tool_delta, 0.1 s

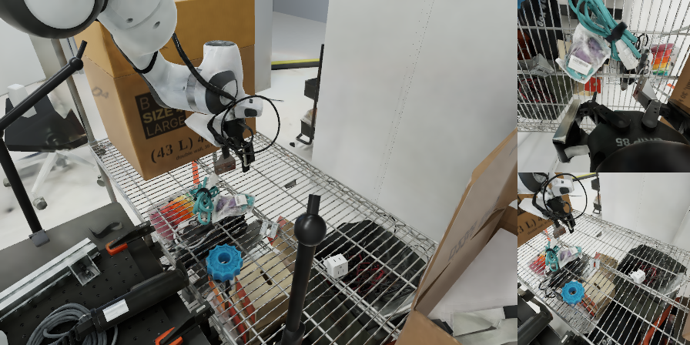R -67 552 763, 4 100 3, -67 1 74, 88. Camera 626, 0 61 80, 100 0 0

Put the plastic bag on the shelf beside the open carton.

R544445494502494543501
